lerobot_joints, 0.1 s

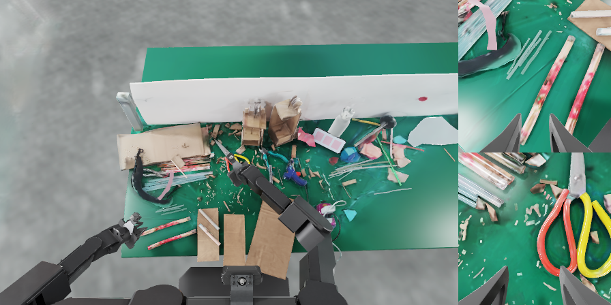R joints -46 13 58 -72 -45 -4 59, 547 0 80, 39 36 -85, 65 -76 -2, 47. L joints 42 -89 -83 107 61 -16 -9, 300 369 125, 46 -45 -76, -71 -71 0, 25. Camera 60 31 1271, 45 -1 -90, -1 -100 0
{"right_j1.pos": -46.2, "right_j2.pos": 13.0, "right_j3.pos": 58.0, "right_j4.pos": -71.6, "right_j5.pos": -45.0, "right_j6.pos": -4.3, "right_j7.pos": 59.2, "right_grip.pos": 47, "left_j1.pos": 41.8, "left_j2.pos": -89.0, "left_j3.pos": -83.4, "left_j4.pos": 107.4, "left_j5.pos": 60.8, "left_j6.pos": -15.8, "left_j7.pos": -8.9, "left_grip.pos": 25}

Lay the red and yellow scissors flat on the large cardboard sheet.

{"right_j1.pos": -49.5, "right_j2.pos": 12.9, "right_j3.pos": 57.3, "right_j4.pos": -61.1, "right_j5.pos": -46.2, "right_j6.pos": 0.9, "right_j7.pos": 55.2, "right_grip.pos": 48, "left_j1.pos": 41.8, "left_j2.pos": -89.0, "left_j3.pos": -83.4, "left_j4.pos": 107.4, "left_j5.pos": 60.8, "left_j6.pos": -15.8, "left_j7.pos": -8.9, "left_grip.pos": 26}
